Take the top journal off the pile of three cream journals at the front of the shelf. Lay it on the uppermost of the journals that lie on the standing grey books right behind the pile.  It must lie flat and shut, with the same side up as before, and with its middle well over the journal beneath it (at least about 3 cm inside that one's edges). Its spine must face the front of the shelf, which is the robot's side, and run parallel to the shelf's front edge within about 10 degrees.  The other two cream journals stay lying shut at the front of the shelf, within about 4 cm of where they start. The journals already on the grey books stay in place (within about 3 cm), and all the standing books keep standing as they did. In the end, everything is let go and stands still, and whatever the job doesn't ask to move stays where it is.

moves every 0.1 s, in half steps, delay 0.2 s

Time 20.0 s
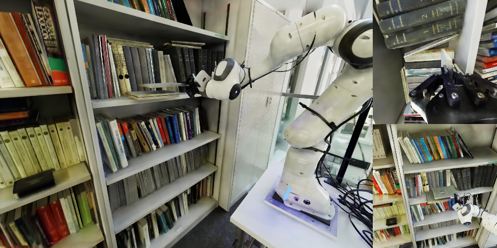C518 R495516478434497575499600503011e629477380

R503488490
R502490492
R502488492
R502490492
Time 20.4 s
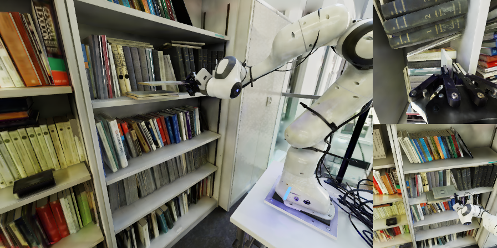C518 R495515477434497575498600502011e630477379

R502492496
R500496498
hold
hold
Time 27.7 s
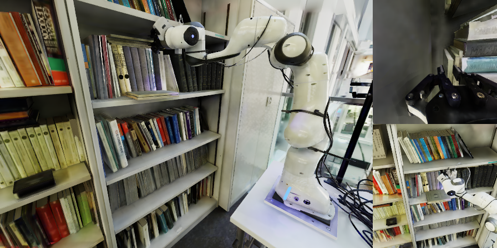C518 R446460490432493573495600505028e600481419

R549500453504500504500
R563498445504500506500
R575504438504500506500
R586508432504500506500
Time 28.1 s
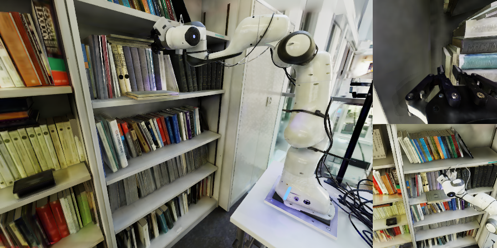C518 R449461485432492572495600506028e603479414

R579512440
R581512438502500504540
R584514434502498502540
R582514434500498502540
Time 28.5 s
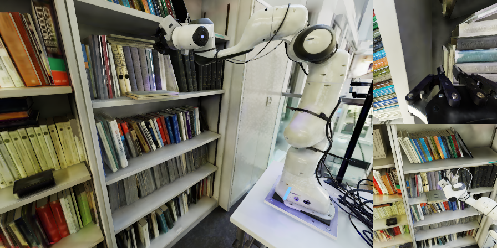C518 R457461477432491573494600507030e610476405

R567512449498498502540
R560510455498500502538
R552510461496498502529
R544510462496498504519
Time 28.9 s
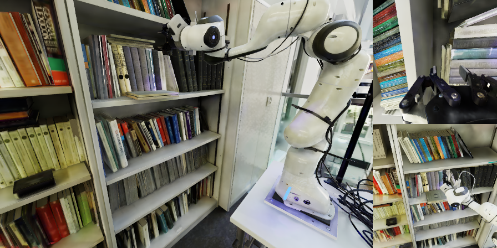C518 R466463468432490573495599509068e618475393

R538506466496498504510
R530504468496496504500
R524504471496496504500
R519504473496496502500
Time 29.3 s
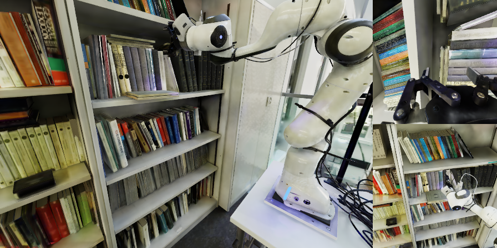C518 R472464464433491574495600508088e623476386

R517504475496496502500
R515504475496494502500
R515502475498494502500
R511502481
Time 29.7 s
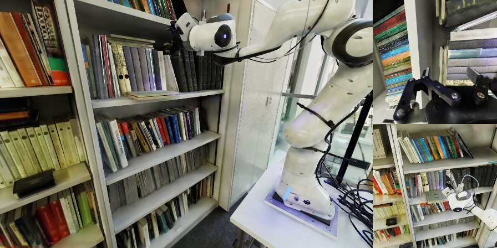C518 R475464461433491574495600507088e625476383

R507500484
R503500486498496502500
R499500488496494502500
R497500488496494502500
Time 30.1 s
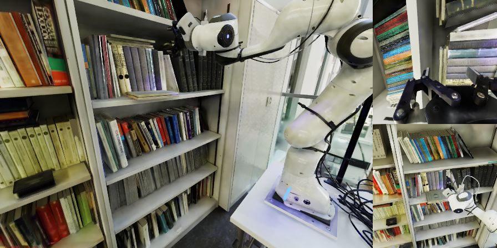C518 R476464460433491574495600508088e627476381

R497500488498494502500
R498500492
R498500494
hold
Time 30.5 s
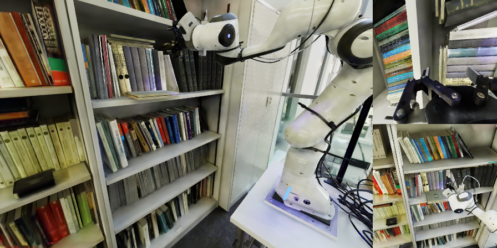C518 R476464459432492573495600507088e627476381

hold
hold
hold
hold
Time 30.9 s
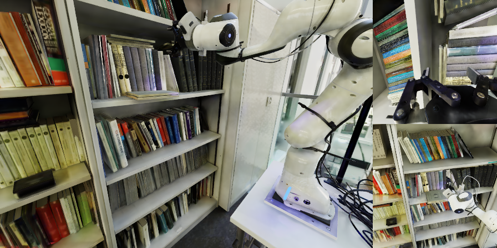C518 R476465459431492572494600506088e627476381

hold
hold
hold
hold
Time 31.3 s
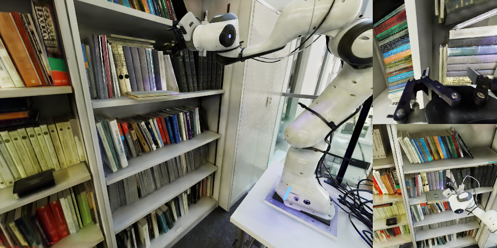C518 R476464459431491572494600507088e627476381

hold
hold
hold
hold
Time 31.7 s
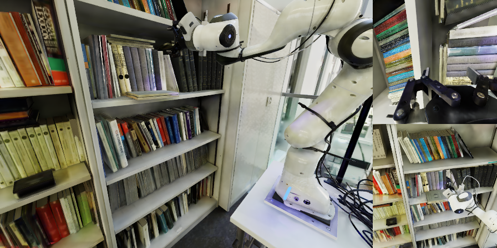C518 R476464459431491572494600507088e627476381

hold
hold
hold
hold
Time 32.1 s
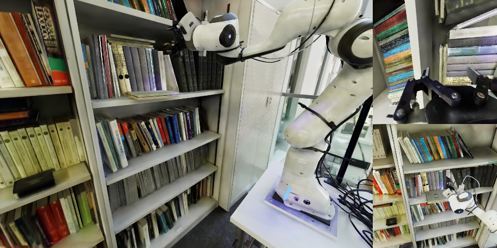C518 R476464459431491572494600507088e627476381

done
